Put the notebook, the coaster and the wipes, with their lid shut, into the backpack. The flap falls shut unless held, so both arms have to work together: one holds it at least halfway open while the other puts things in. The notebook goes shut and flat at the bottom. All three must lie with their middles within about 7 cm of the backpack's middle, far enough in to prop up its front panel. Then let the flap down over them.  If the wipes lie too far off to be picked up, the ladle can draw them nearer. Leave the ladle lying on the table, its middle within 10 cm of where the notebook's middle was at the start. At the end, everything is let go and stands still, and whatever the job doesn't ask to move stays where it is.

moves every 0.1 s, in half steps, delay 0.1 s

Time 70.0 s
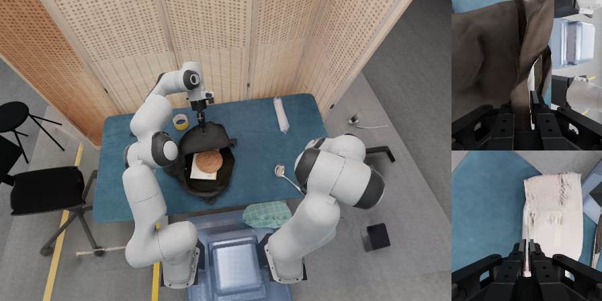C561 R624789371499600497432497427003e570645310 L466751418513573433506432427009e428683351

R537494458507494497497
R520498484507494497497
R496498489505492496533
R476498483505492496533
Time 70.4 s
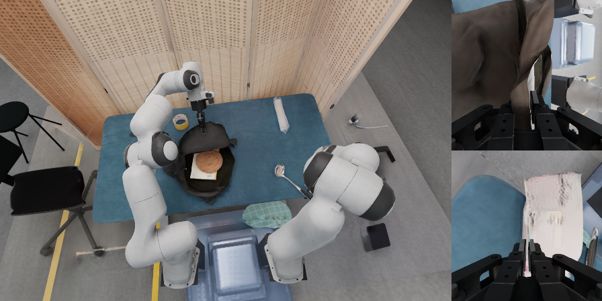C561 R629789363498600498432498427003e574644304 L466751418513573433506432427009e428683351

R466500472505494496540
R457502467507498497540
R454508470510500498532
R458514475510500498523
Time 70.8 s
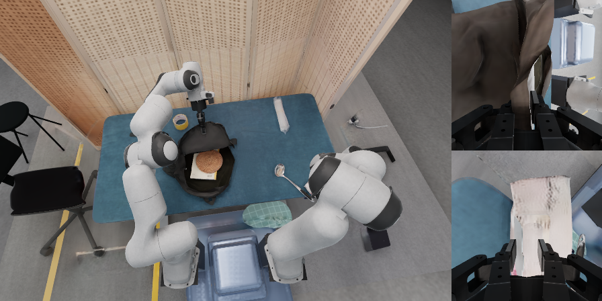C561 R625791357500600496434497425031e576643299 L466751418513573433506432427009e428683351

R471510485510500498515
R483514494507500497506
R491516499507498495500
R497518503505498496500
